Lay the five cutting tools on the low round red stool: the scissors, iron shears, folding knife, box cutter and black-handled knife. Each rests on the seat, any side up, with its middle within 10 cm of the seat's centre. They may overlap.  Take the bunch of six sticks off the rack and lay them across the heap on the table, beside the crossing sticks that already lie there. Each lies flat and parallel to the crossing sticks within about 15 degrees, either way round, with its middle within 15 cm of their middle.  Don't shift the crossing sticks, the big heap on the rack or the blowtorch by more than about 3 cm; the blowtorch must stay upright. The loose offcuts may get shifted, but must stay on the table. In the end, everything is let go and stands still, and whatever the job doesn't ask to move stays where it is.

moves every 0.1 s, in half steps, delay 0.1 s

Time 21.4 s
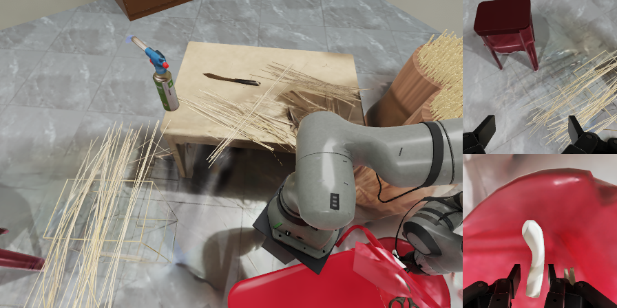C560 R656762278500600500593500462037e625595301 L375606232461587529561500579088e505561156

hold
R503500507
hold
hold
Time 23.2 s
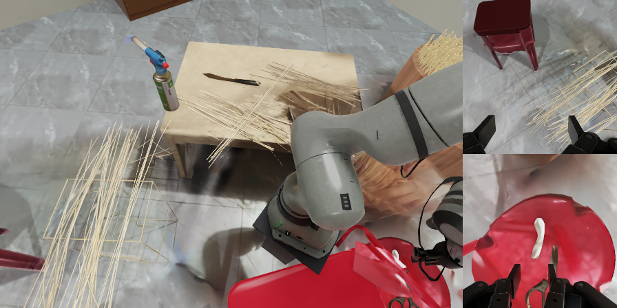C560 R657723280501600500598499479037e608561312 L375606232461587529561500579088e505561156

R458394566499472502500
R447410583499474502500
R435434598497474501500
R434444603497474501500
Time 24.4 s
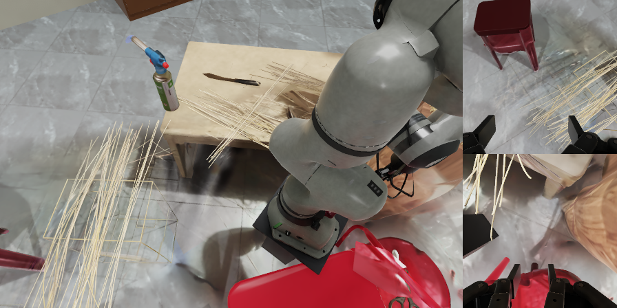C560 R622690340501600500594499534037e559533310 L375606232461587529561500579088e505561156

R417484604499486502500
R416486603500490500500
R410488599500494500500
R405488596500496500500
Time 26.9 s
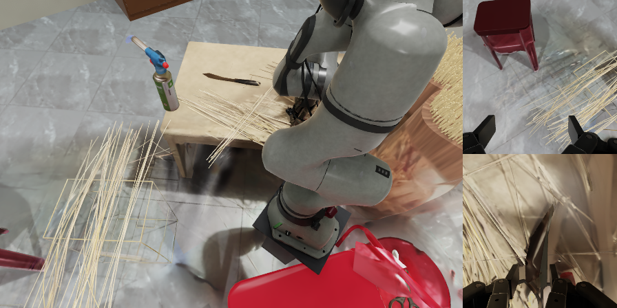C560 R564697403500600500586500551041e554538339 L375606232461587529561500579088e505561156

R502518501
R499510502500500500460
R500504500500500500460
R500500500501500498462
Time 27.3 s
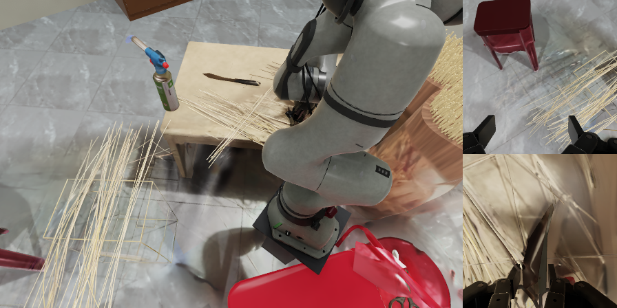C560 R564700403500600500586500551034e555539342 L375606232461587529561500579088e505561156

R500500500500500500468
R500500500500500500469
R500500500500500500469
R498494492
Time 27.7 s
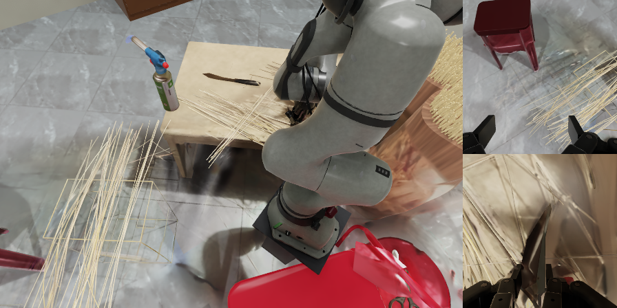C560 R564700403500600500586500551031e555539342 L375606232461587529561500579088e505561156

R495490485
R494478480
R494468480
R501452487
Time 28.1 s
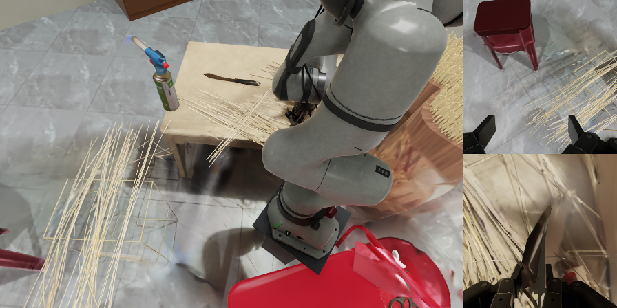C560 R563698401500600500586500551031e554538339 L375606232461587529561500579088e505561156

R504442490
R506452494
R504468493
R502490494
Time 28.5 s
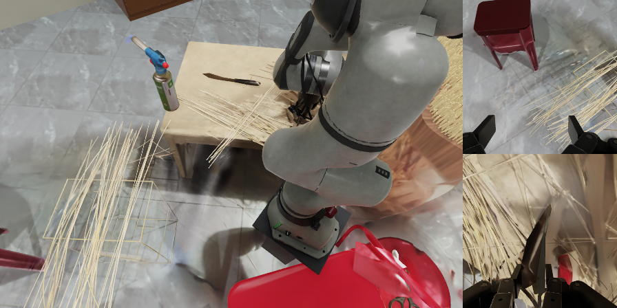C560 R564688399500600500586500551031e548534327 L375606232461587529561500579088e505561156

hold
hold
hold
R508500491
R517500485
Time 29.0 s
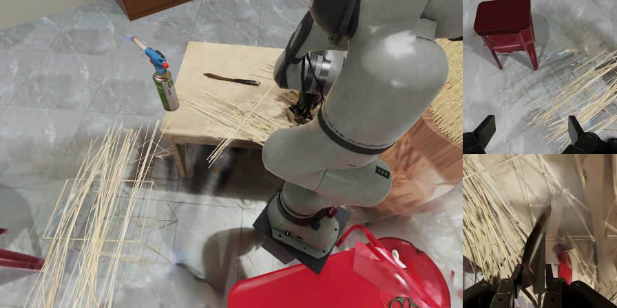C560 R565687399500600500586500551031e548534325 L375606232461587529561500579088e505561156

R541500465500504500490
R557500451
R581500428501504498490
R592500419501506498490
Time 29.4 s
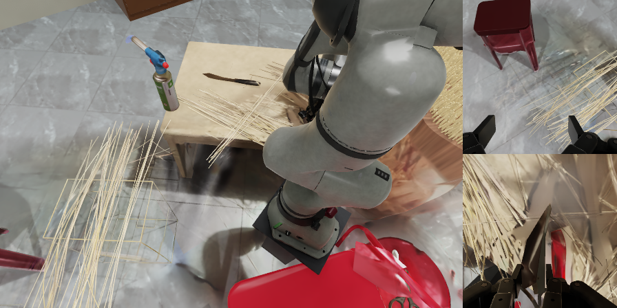C560 R572687392500600500587501549031e548533322 L375606232461587529561500579088e505561156

R602500411
R602502411500504500490
R597504410500506500490
R596504409500506500490
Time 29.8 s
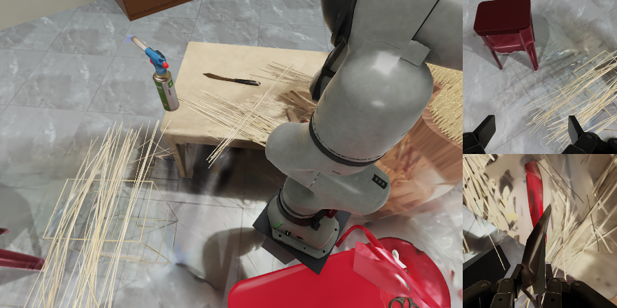C560 R594688372500600500589500545031e549532315 L375606232461587529561500579088e505561156

R594506405501504498490
R590508403501504498490
R588512399498506499490
R588512399498508499490
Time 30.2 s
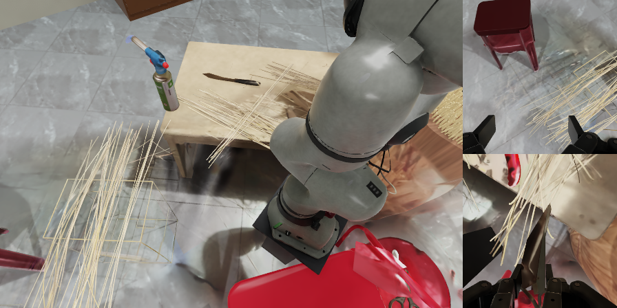C560 R612689352500600501591500541031e553533313 L375606232461587529561500579088e505561156

R586512398498510499490
R581514395500510500490
R578516393500508500490
R578516393500508500490
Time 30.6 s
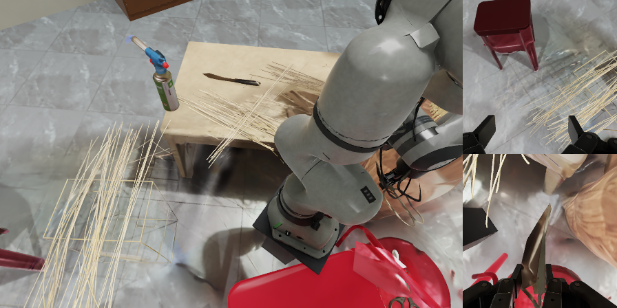C560 R627691333500600500594500535031e561534313 L375606232461587529561500579088e505561156

R574518391500508500490
R573518393500508500490
R574518391500510500490
R574520391500510500490
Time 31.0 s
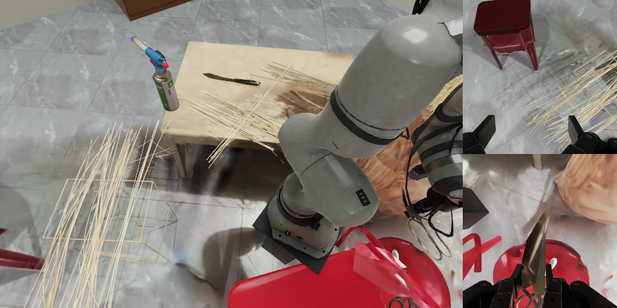C560 R642694311500600500596500528031e573537314 L375606232461587529561500579088e505561156

R575526394500510500490
R574532395500510500490e584546502
R572544401500512500490e591556494
R573554404502512501490
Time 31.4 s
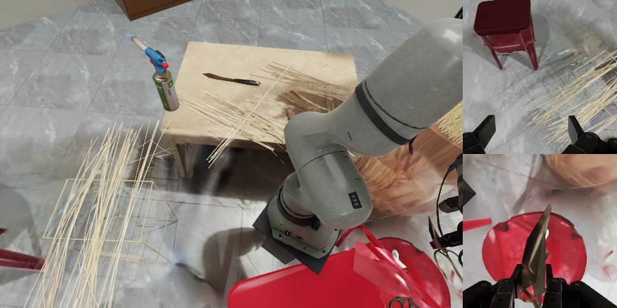C560 R659700285500600500598500519031e590546313 L375606232461587529561500579088e505561156

R565578413502512501490
R558594423500512500490
R542616460500510500490
R531628482500510500490
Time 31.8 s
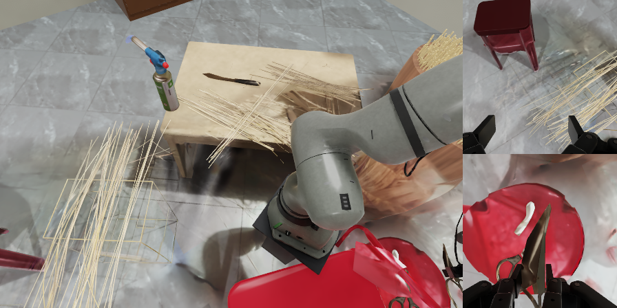C560 R670716269500600500599500510031e608561308 L375606232461587529561500579088e505561156

R520632494501512498490
R518632490499512497490
R513620494499506497490
R510608495
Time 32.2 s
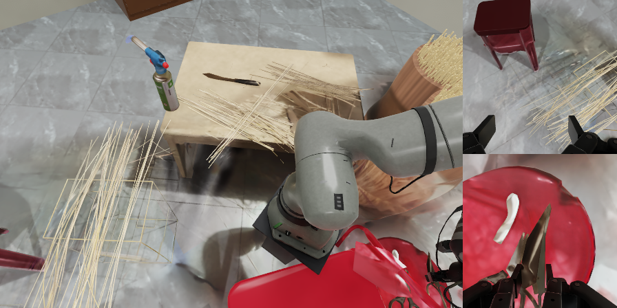C560 R673743267500600500600500503031e621582303 L375606232461587529561500579088e505561156

R508578498
R507556497
R506534499
R504528498
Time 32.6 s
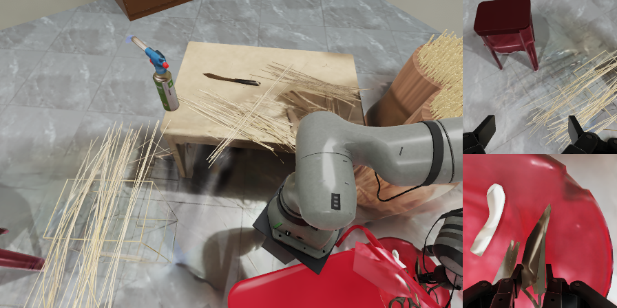C560 R674758267500600500600500502031e625596300 L375606232461587529561500579088e505561156

R502516497
R502508497
R501502498500500500514e502504511
R500502500500500500513e503504514
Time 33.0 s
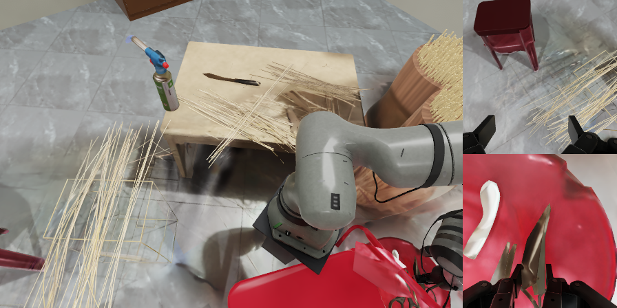C560 R674761267500600500600500502031e626599300 L375606232461587529561500579088e505561156

R500502500499500502513
R498502499499500502507
R498502496
hold
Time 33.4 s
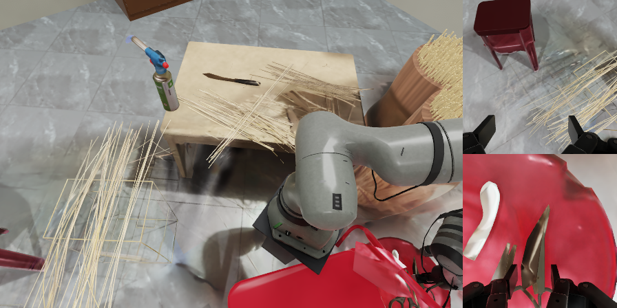C560 R674761267500600500600500502044e626599301 L375606232461587529561500579088e505561156

hold
hold
hold
hold
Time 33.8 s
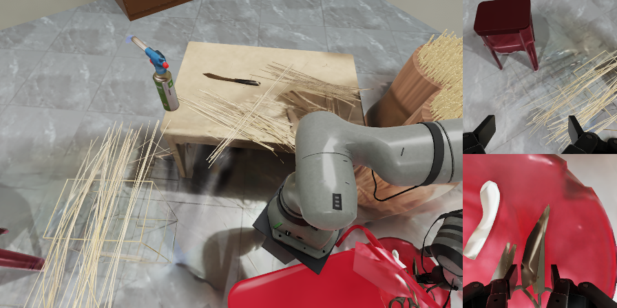C560 R674761267500600500600500502044e626599301 L375606232461587529561500579088e505561156

R500488500
R500476500
R499442502
R497418501
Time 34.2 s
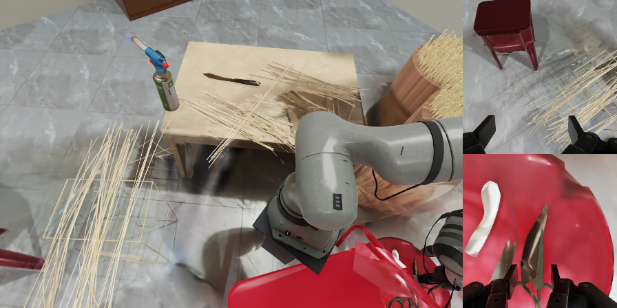C560 R675758266500600500600500502044e625596302 L375606232461587529561500579088e505561156

R492388505500498500500
R488374504500494500500
R481366507499490502500
R480366506501490503500
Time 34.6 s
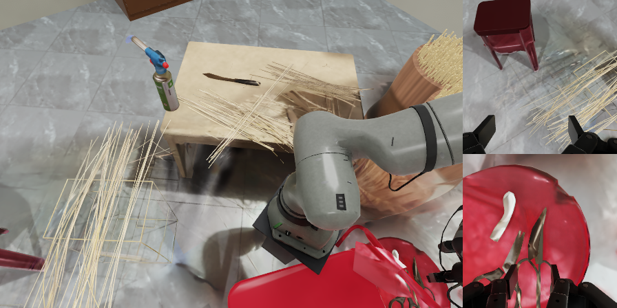C560 R674735267501600500600499505044e619578306 L375606232461587529561500579088e505561156

R470372521499490502500
R461378535500488500500
R444400566499488502500
R435418584499488502500
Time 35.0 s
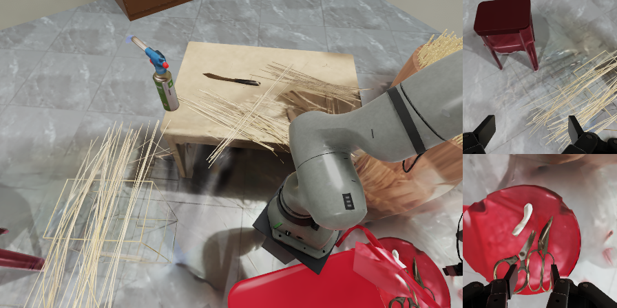C560 R669710272501600501599499514044e604557312 L375606232461587529561500579088e505561156

R426442597497488501500
R424452601498488499500
R424464601498488499500
R426470605500490500500
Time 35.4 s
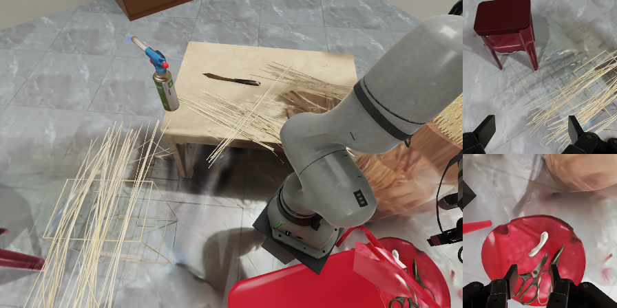C560 R655698293500600501597500523044e586543317 L375606232461587529561500579088e505561156

R425478606498490499500
R425482606498490499500
R425482606498490499500
R427480607500490500500
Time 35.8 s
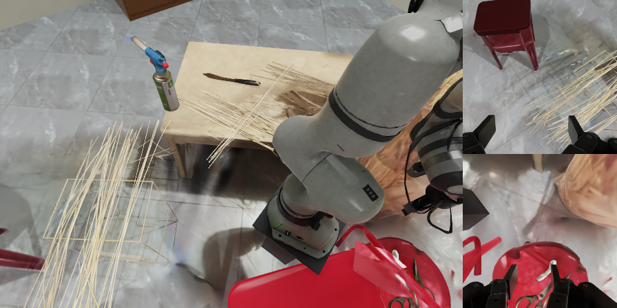C560 R640693315500600500595500530044e571536315 L375606232461587529561500579088e505561156

R428480606500492500500
R424482608500492500500
R424482608498490499500
R424484608499488497500
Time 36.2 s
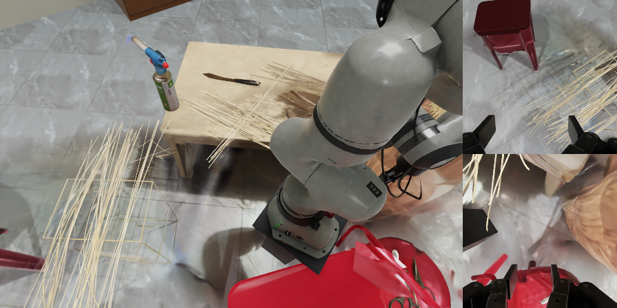C560 R625690338500600500593500537044e560533311 L375606232461587529561500579088e505561156

R423484605501490498500
R422486604500494500500
R417486604499494502500
R416486605500494500500
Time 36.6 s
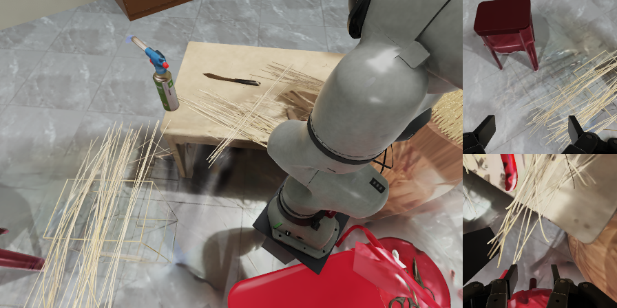C560 R609687360500600500590500543044e553533312 L375606232461587529561500579088e505561156

R417488601500494500495
R417490597500494500495
R427492584500494500494
R440494571
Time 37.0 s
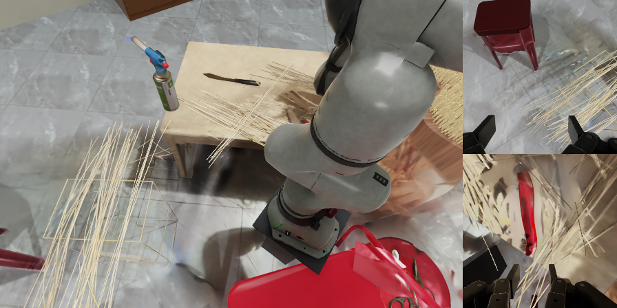C560 R592684381500600500588500548039e550533315 L375606232461587529561500579088e505561156

R464496541500498500500
R478498527
R492500509
R496502502
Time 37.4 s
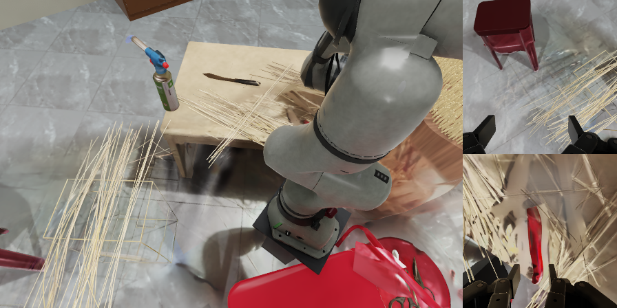C560 R585683389500600500587500549038e549533318 L375606232461587529561500579088e505561156

hold
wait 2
R496510507
R492520512500498500500
R485546524500494500500
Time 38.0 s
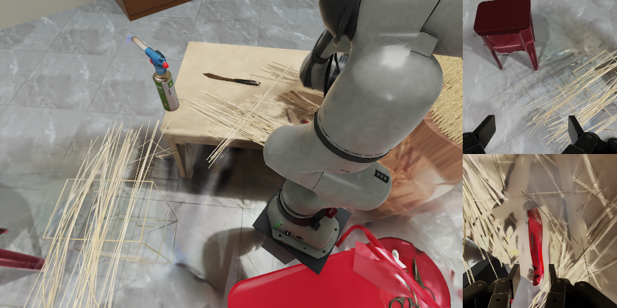C560 R584685390500600500587500550038e550533321 L375606232461587529561500579088e505561156

R483562530500494500500
R489562521
R499550509
R504530500
